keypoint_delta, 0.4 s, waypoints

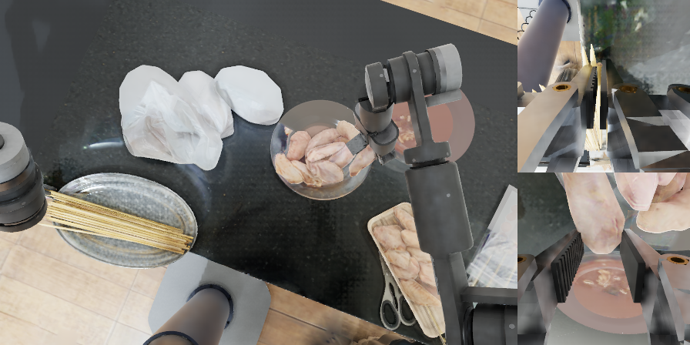R 249 755 186, 29 96 -1, -47 15 87, 31. L -474 808 102, 51 85 -15, 29 0 96, 3. Camera 832, 0 99 17, 100 0 0

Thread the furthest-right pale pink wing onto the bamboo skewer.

R500483501495501513506497492 L500500500499500496502500504
